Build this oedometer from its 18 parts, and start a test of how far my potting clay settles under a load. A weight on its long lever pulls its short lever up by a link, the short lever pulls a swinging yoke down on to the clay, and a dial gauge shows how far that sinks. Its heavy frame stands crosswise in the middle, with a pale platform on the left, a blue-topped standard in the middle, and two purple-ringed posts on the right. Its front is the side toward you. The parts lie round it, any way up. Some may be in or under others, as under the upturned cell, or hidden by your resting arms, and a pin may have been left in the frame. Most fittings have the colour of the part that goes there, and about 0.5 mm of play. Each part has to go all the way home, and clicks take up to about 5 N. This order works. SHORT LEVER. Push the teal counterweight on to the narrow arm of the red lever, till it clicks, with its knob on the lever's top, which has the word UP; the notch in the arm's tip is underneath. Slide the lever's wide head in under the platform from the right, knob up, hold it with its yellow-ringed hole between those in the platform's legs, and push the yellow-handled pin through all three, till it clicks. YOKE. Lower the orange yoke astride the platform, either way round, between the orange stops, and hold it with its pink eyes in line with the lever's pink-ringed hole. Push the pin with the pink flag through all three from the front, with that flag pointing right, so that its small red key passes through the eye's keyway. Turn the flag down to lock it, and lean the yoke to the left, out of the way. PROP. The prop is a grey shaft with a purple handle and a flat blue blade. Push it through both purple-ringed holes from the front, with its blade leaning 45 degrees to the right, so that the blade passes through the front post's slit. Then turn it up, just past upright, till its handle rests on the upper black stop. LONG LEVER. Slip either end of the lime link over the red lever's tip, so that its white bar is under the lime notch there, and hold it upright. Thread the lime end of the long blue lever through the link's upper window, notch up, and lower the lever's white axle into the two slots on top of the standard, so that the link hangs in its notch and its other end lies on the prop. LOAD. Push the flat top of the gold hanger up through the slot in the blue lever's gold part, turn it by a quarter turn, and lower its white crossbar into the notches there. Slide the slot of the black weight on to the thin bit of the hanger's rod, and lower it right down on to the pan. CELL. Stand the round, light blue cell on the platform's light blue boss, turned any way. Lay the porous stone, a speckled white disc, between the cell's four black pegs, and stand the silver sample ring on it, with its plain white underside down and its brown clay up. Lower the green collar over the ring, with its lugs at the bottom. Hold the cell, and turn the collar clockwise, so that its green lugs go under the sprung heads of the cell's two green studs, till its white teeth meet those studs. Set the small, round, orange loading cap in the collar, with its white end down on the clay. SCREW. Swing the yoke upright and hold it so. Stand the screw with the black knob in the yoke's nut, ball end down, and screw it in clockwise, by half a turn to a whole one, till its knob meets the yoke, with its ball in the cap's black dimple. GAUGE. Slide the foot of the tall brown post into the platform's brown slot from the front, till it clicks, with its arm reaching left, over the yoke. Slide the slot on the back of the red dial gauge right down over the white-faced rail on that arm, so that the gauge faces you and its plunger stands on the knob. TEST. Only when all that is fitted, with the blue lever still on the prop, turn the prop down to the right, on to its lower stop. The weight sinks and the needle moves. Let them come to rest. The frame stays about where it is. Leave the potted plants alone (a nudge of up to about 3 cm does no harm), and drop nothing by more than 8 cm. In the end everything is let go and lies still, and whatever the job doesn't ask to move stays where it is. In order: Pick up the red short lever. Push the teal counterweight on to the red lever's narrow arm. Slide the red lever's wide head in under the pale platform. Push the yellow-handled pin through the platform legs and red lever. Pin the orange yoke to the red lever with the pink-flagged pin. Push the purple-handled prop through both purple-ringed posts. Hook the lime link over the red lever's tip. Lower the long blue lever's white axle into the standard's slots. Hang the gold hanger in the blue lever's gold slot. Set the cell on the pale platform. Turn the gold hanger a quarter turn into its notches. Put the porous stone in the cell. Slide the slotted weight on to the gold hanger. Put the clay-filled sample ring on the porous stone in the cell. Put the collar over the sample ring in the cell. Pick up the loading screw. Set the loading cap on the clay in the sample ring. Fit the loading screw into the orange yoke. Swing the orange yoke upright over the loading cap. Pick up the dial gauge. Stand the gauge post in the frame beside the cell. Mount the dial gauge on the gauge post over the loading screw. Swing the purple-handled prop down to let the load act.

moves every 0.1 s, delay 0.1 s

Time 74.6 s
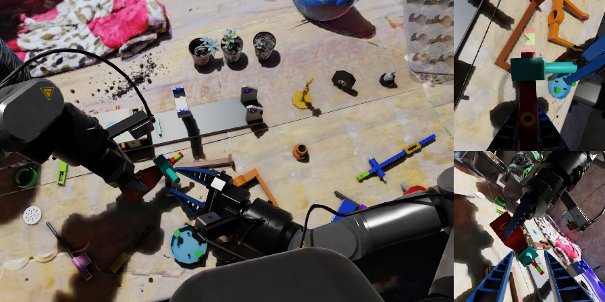C572 R473682293413514547528435571045e594647270 L456692291549585479557451434020e404605253

R505505501498501502500
R502501502
hold
hold
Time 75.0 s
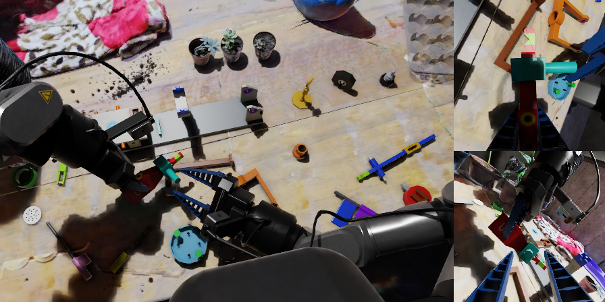C572 R475683293413512548532440573045e596650267 L456692291549584479557451435020e403606252

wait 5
R498501501500500500481
R496502502499500499481
R494502502499500499488
R493500502
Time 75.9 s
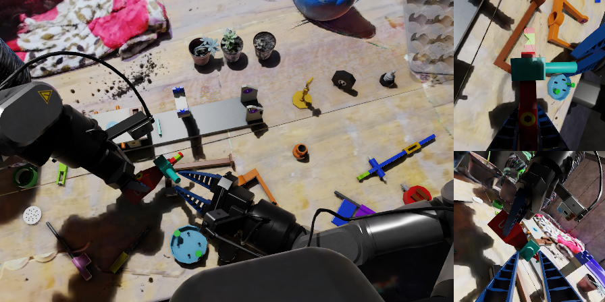C572 R474684293413513548532440574028e595650267 L456692291549584479557451435020e403606252

R496499501500500500473
R498499501500500500473
R499498500500500501486
R499498499500500501488
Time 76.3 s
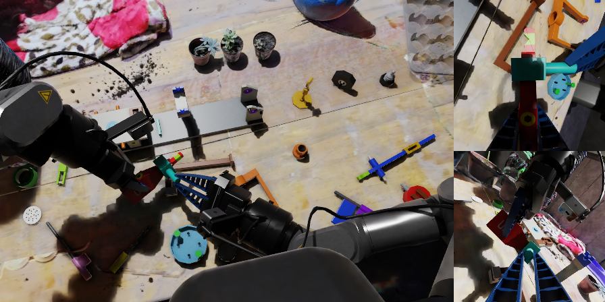C572 R473685294413513548532440574013e594650267 L456692291549584479557451435020e403606252

R499499499500500500488
R498499499500500500488
R498499499
hold
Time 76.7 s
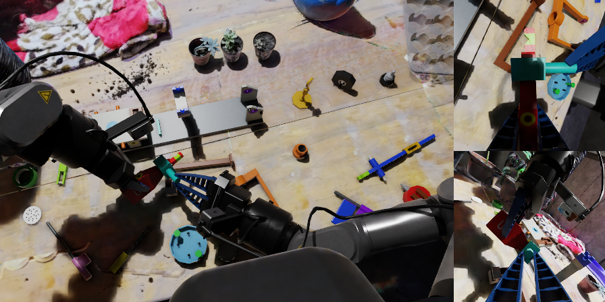C572 R473684294413513548532440574013e594650267 L456692291550584480557451435020e403606252

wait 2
L500500500500500500514
L500500500500500500510
L500500500500500500508
hold
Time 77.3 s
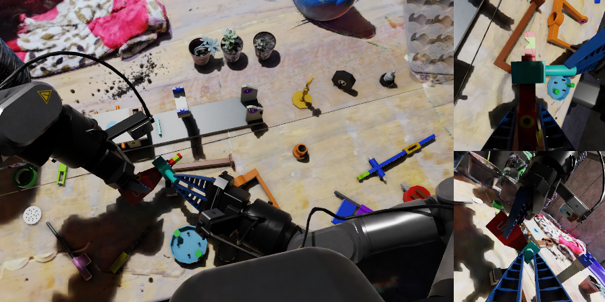C572 R473684293413513548532441574013e594650268 L456692291550584480557450435029e403606252

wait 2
L494489503
L487478506
L484473504502499502500
L485475498502499504500
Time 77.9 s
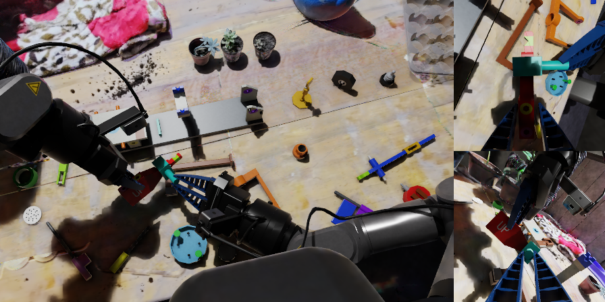C572 R473684294413513548532441574013e594650268 L453687292549585480558451435029e402603251

L488483483503499507500
L490490472504498510500
L493497461505498513500
L495502458506498515500
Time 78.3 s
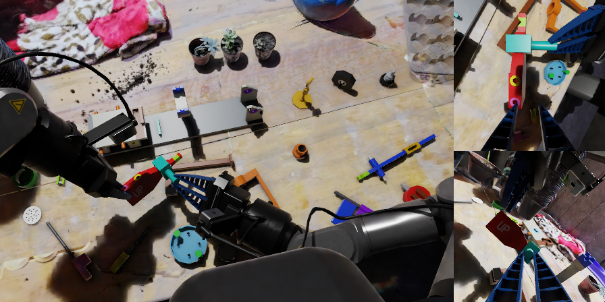C572 R473684294413513548532441574013e594650268 L449681284539591485566461435029e397595242

L497510459506499515500e487492475
L497515464506499515500e490500484
L499522471506499513500
L499526476505499512500
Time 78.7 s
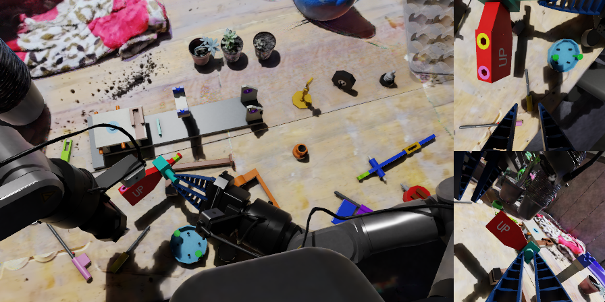C572 R473684294413513548532441574013e594650268 L447686269518598494575482436029e393591234

L499525483503499510500
L499522489502500508500e503515514
L499521492502500507500e502519514
L501522490502500507500
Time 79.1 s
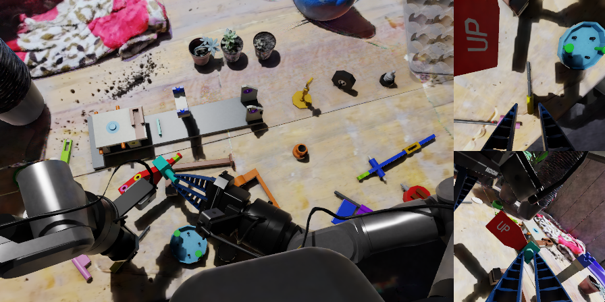C572 R473684294413513548532441574013e594650268 L447696264504600500578496438029e395593238

L500513493501501504500
L500505495
hold
hold
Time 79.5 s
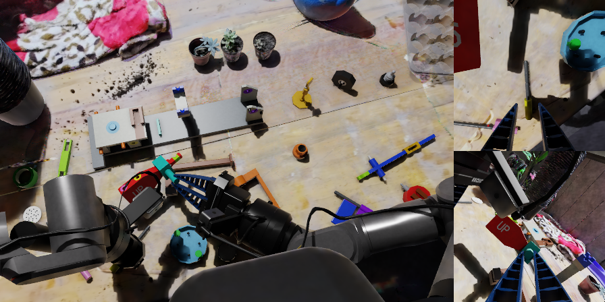C572 R473684294413513548532441574013e594650268 L447700262500600501578501437029e396597242

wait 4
L499508500499499500500
L498515500
L498516500499498501500
L499510499e498515502
L500508500e496516500
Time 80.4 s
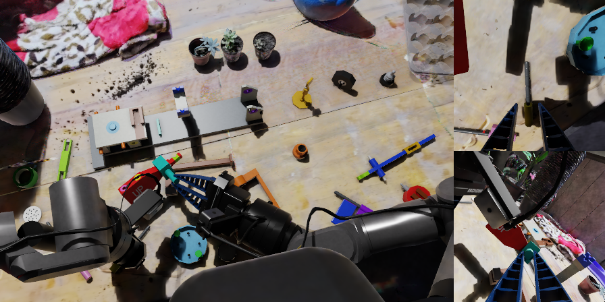C572 R473684294413513548532441574013e594650268 L446705261499600500579501438029e396600243

L500508501
L499508501
L500508501
L500507500
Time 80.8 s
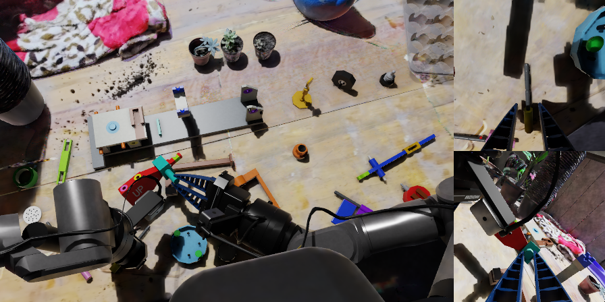C572 R473684294413513548532441574013e594650268 L446708261499600500579501439029e395604243

L500506501
L500506501e498510500
L500504501500500500471e498509499
L500501501500500500471
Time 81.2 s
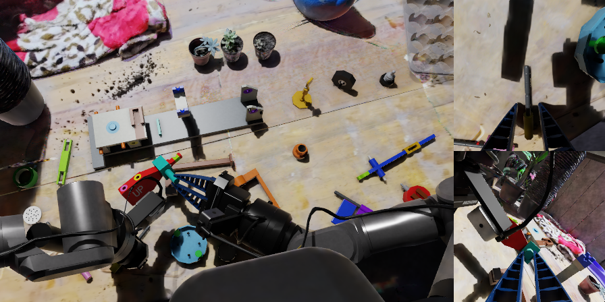C572 R473684294413513548532441574013e594650268 L446710261499600500579501439023e395606244

L500500501500500500485
hold
hold
hold
hold
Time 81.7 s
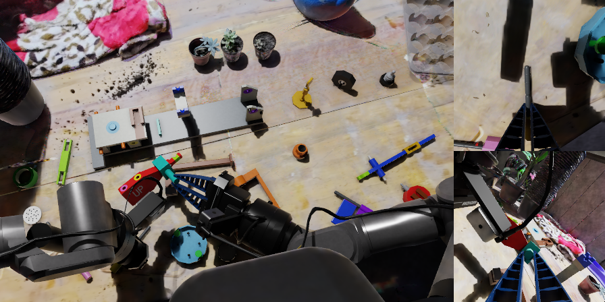C572 R473684294413513548532441574013e594650268 L446711261499600500579500439006e395607243

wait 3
L499487501500502500496
L499473501500504500496
L498478505501512500496
L497491507502521500496
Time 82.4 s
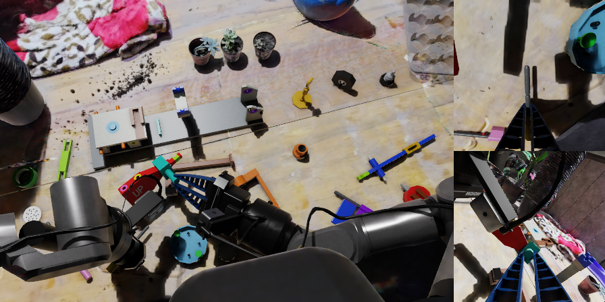C572 R473684294413513548532441574013e594650268 L446705261499600499575500434006e395604242

L496499507501525500496
L495501508501526499496
L495501508500526499496
L494501507500526500496
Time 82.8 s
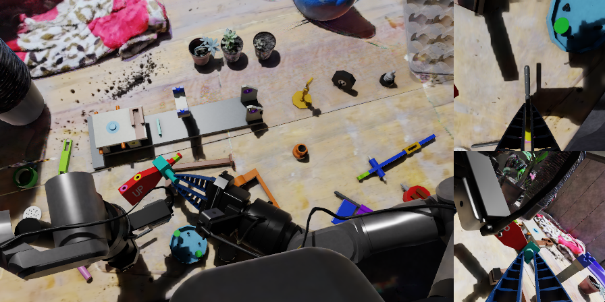C572 R473684294413513548532441574013e594650268 L445704264500600500545500411006e394603242

L495502508501526500496e497506497
L495502508501526499496e496507496
L496502506500524499496
L496501506500521500496
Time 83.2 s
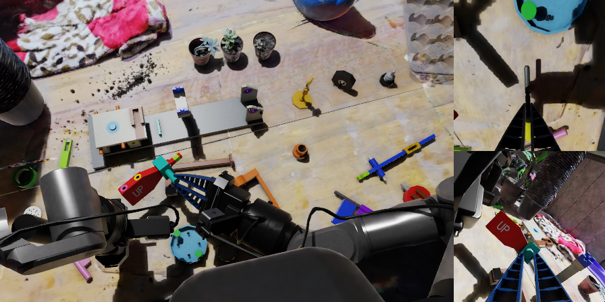C572 R473684294413513548532441574013e594650268 L443705267501600500506500400006e394604241

L497503505500519500496
L497504505500518499496
L497506504501514499496
L497509502500511500496
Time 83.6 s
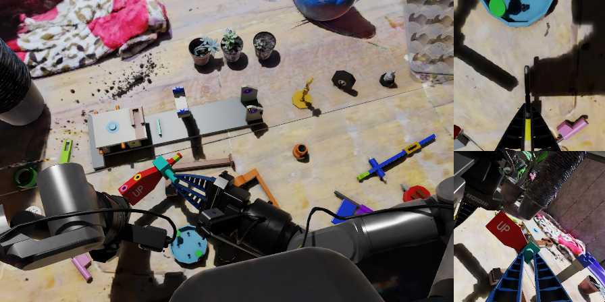C572 R473684294413513548532441574013e594650268 L442706269502600500478501402006e394604241

L497507501500506500496
L499503501
hold
hold
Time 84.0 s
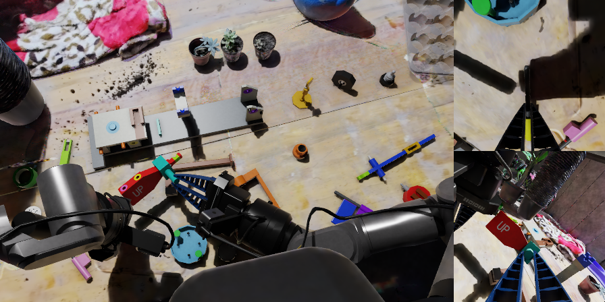C572 R473684294413513548532441574013e594650268 L441708269502600500471501404006e394605241

hold
L498503500
L498506501499500499496
L498505500
L500503499
L501503499
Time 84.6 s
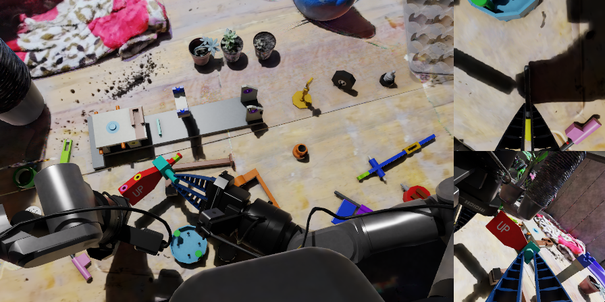C572 R473684294413513548532441574013e594650268 L440710270503600500471500404006e393606241

L501504499
L500504500
L500502500
L500500500
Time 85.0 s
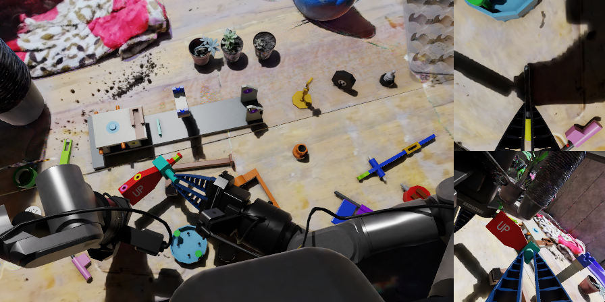C572 R473684294413513548532441574013e594650268 L440711269503600499471500404006e393606241

hold
L500499500
L500498500
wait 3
L500499500500500500515
L500499500500500500515
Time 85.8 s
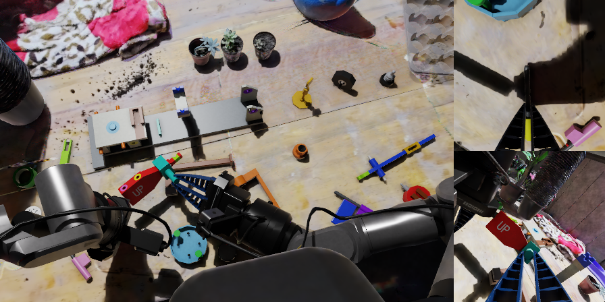C572 R473684294413513548532441574013e594650268 L440710269503600499471500404007e393606241

L500499500500500500512
hold
hold
hold
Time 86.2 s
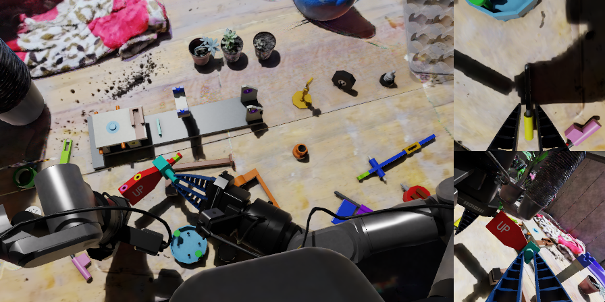C572 R473684294413513548532441574013e594650268 L440710269503600499471500404020e393606241

hold
L500490500
L500481500
L501481502501500502507
L502486501502500503507
L503493500501501502505
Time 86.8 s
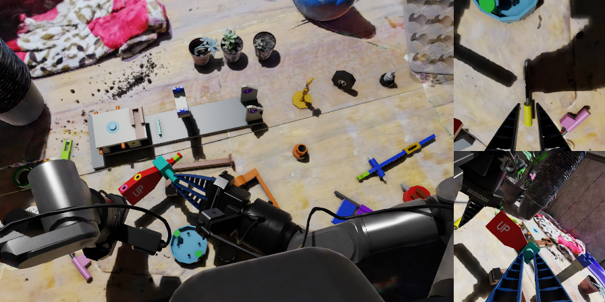C572 R473684294413513548532441574013e594650268 L440704269501600499472500404024e393603240

L501498500
hold
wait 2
L501507500
L501512500
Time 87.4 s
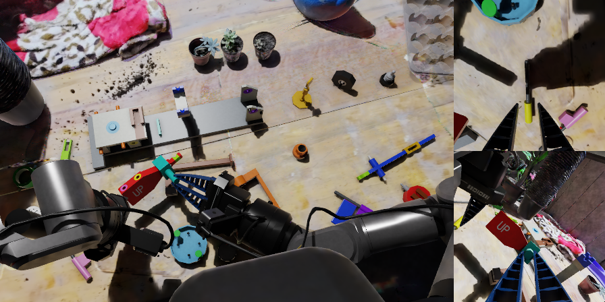C572 R473684294413513548532441574013e594650268 L441703269500600500471500404027e394602240

L500514499
L500511500
L500509499501499501500
L500508499
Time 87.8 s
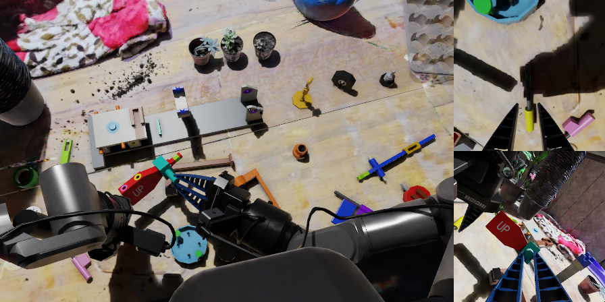C572 R473684294413513548532441574013e594650268 L441707270500600501471501404027e394605242

L501509498
L500509499
L499507499
L500504499499500500473
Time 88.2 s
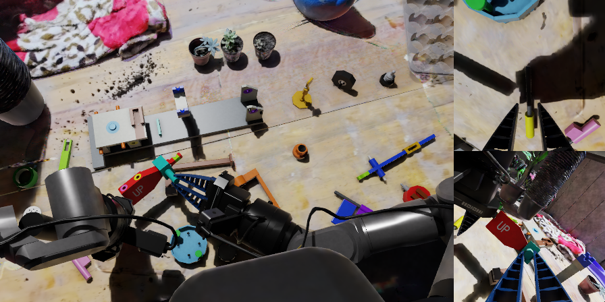C572 R473684294413513548532441574013e594650268 L441710270499600501471501404027e395606243

L500503499499500500473
L500502499500500500486
L500502499500500500495
L500502499500500499495
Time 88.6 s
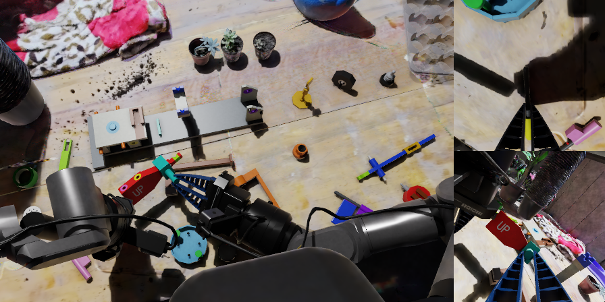C572 R473684294413513548532441574013e594650268 L441710270499600501470501404006e395607243

L500502499499499499495
hold
hold
L500501499
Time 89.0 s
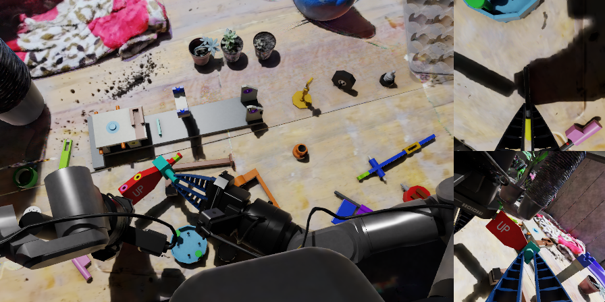C572 R473684294413513548532441574013e594650268 L441710270500600501471501404006e394606242

L500501499
L500502499
L500502499
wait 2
L500488499
L500475500
L500487503501502498495
L499507502500503495495
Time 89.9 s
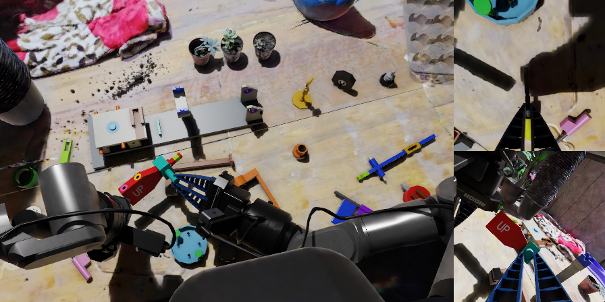C572 R473684294413513548532441574013e594650268 L441706269501600500470500404006e394604241

L498510499499501497495
L497503499
hold
hold
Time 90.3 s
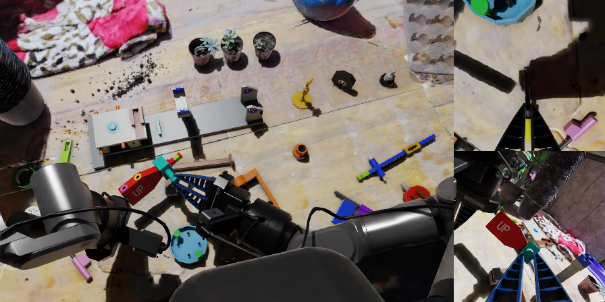C572 R473684294413513548532441574013e594650268 L441708269504600499469501405006e393605240

L499503501
L499506501
L499505500
L500504500
L500504501
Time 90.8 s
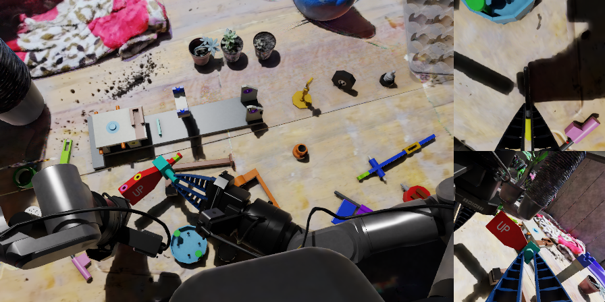C572 R473684294413513548532441574013e594650268 L440709269504600499469501405006e393606240

L500504500
L500503500
L500502500
L500500500
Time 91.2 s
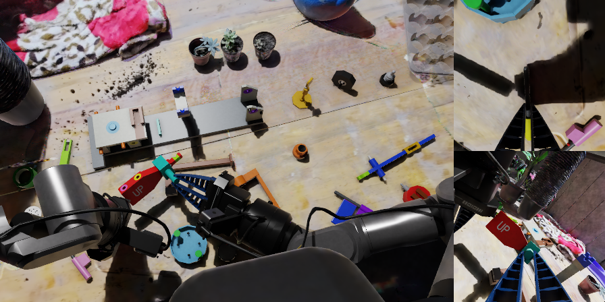C572 R473684294413513548532441574013e594650268 L440710269504600499469501405006e393606240

hold
L500499500
hold
L500499500500500500515
L500499500500500500515
L500499500500500500512
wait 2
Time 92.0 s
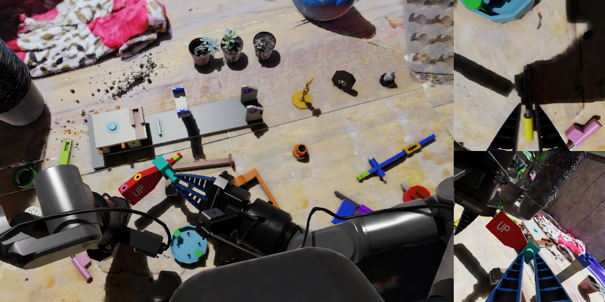C572 R473684294413513548532441574013e594650268 L440710269504600499469501405020e393606240

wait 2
L500490500
L499481500
L500482502501499502507
L501487501502498504507
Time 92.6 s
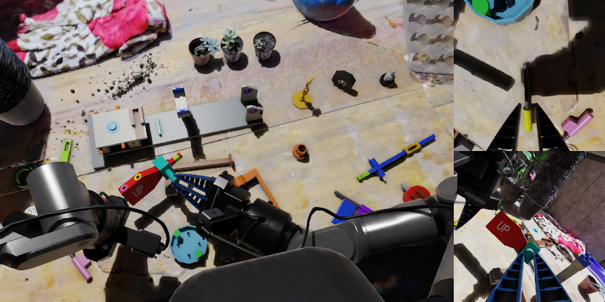C572 R473684294413513548532441574013e594650268 L440705269503600499469500405021e393604239

L503494500501500503505
L502498501
hold
hold
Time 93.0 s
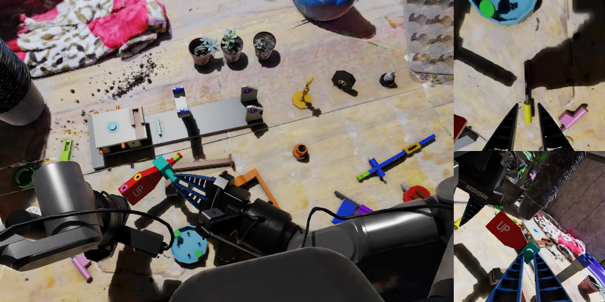C572 R473684294413513548532441574013e594650268 L441703269500600500470500405027e394602240

hold
L501507501
L501512501
L500513499
L499511499
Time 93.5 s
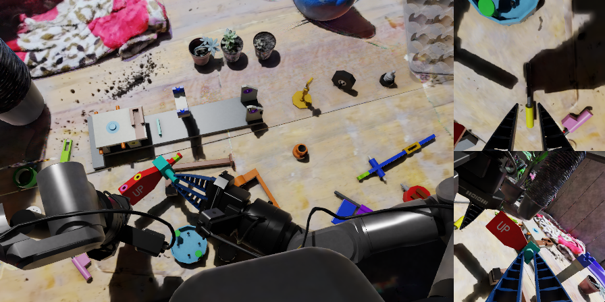C572 R473684294413513548532441574013e594650268 L441705270500600501470501405027e394604241

L500509499
L500508499
L500509499
L500509499
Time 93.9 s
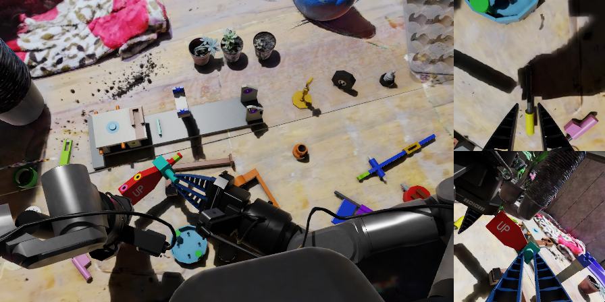C572 R473684294413513548532441574013e594650268 L441708270500600501470501405027e394605242

L500507499
L499504499500500500473
L499503499500500500473
L500502499500500500486
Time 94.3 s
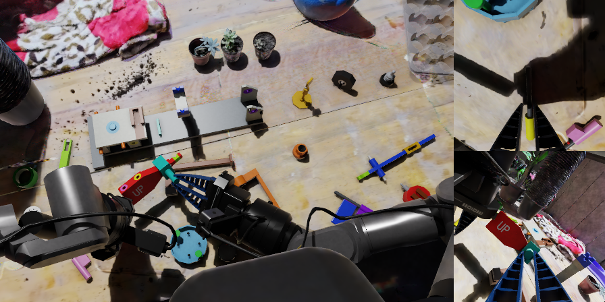C572 R473684294413513548532441574013e594650268 L441710270500600501470501405010e395606243

L500501499500499500495
L500501499500500500495
L500502499500500500495
L500501499
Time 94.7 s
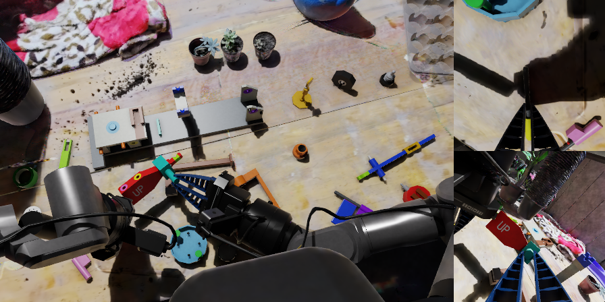C572 R473684294413513548532441574013e594650268 L441710270500600501470501405006e394606242

hold
L500501499
L500501499
L500501499
L500501499
L500501499
L500501499
L500489500
L500476501
L500487502500501498495
L500506501500502496495
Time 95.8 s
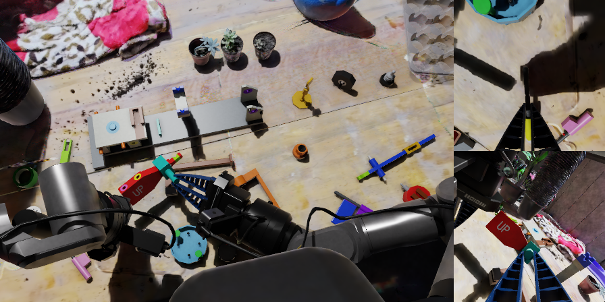C572 R473684294413513548532441574013e594650268 L441706270501600500469500405006e394604241

L498510498
L497504499
hold
hold
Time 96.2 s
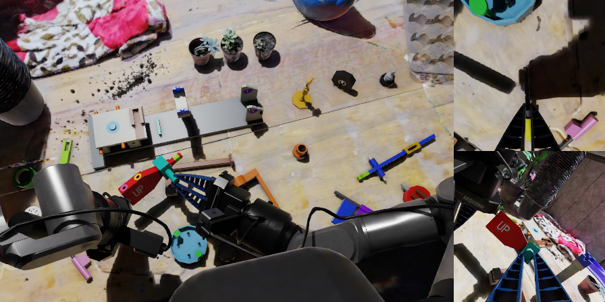C572 R473684294413513548532441574013e594650268 L441708269503600500468501405006e393605240

L498503501
L498506500
L499504500
L501503499
L501503500
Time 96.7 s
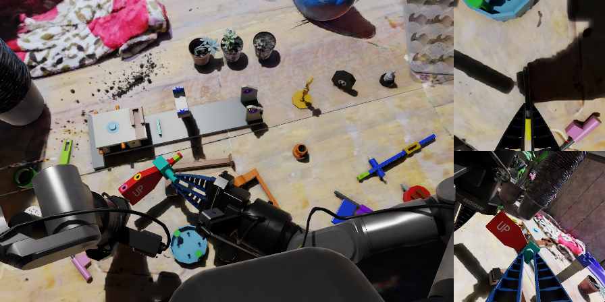C572 R473684294413513548532441574013e594650268 L440709270503600500468501405006e393606240

L501504500
L501503500
L501502499
hold
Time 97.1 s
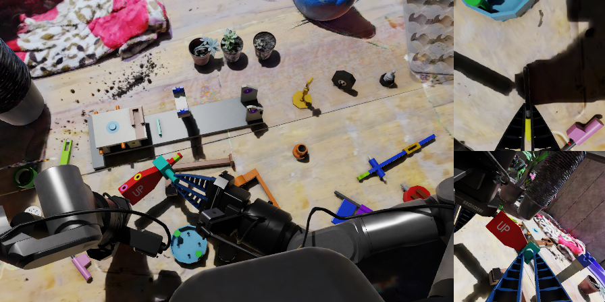C572 R473684294413513548532441574013e594650268 L440710270503600500468501405006e393606240

L500500500
hold
L500499500
hold
L500499500500500500527
L500499500500500500527
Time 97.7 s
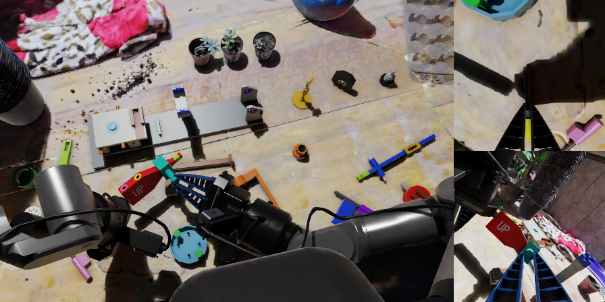C572 R473684294413513548532441574013e594650268 L440710270503600500468501405009e393606240

L500499500500500500520
hold
hold
hold
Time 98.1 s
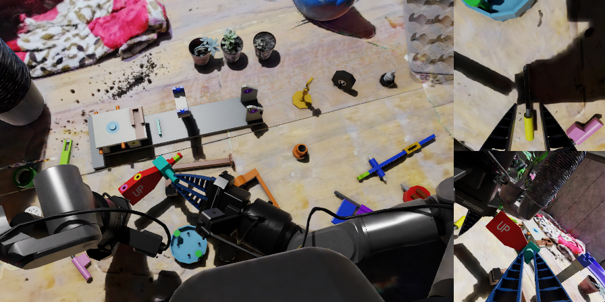C572 R473684294413513548532441574013e594650268 L440710270503600500468501405032e393606240

hold
L497497501498499494500
L494494502496499487500
L489496504495497485500
L489498504495497485500
L489500504495497485500
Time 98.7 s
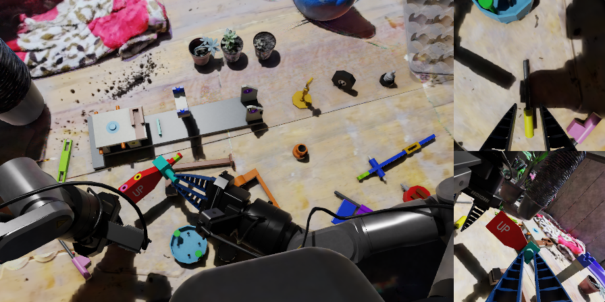C572 R473684294413513548532441574013e594650268 L438708270521598494468501405032e389605233

L489502504495497486500
L492503503496497492500
L493503502497498493500
L495502501497499491500
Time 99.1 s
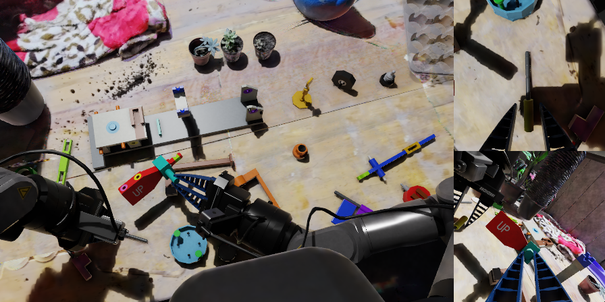C572 R473684294413513548532441574013e594650268 L435708271538592490470501405032e387607229

L493503501496498491500
L497505500497499494500
L501508500498499497500
L503506499
